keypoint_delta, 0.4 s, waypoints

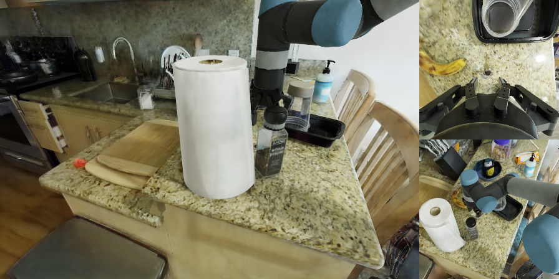R 147 266 518, 1 100 0, 78 -1 -63, 52. Camera 355, -1 52 85, 100 3 0

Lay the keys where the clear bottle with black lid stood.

R501561501494500503502501498
